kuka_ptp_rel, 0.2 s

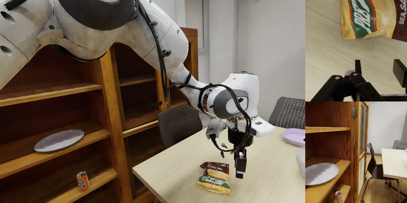R joints -23 47 -22 -93 22 135 41, 508 -459 71, -1 1 -100, 99 -13 -1, 51. Camera -13 -340 466, 92 32 -23, 30 -95 -10

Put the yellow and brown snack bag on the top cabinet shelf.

PTP_REL {A1 -0.29, A2 1.93, A3 0.49, A4 0.57, A5 0.82, A6 1.36, A7 -0.37}
GRIP(50.1)
